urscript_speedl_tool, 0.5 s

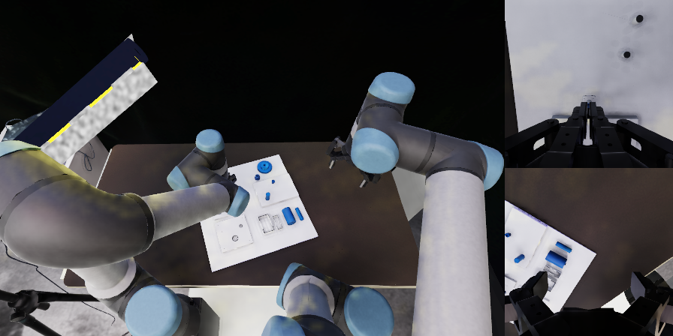R 251 625 414, -3 100 -1, 76 1 -66, 85. L -126 871 502, 0 100 -1, 95 0 31, 3. Camera 934, -1 82 57, 100 1 0

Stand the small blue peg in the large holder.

speedl(in_tool([0.000, 0.000, 0.000, 0.00, 0.00, 0.00]), a=5) # right
rq_move(0) # right
speedl(in_tool([0.000, 0.000, 0.000, 0.00, 0.00, 0.00]), a=5) # left
rq_move(255) # left
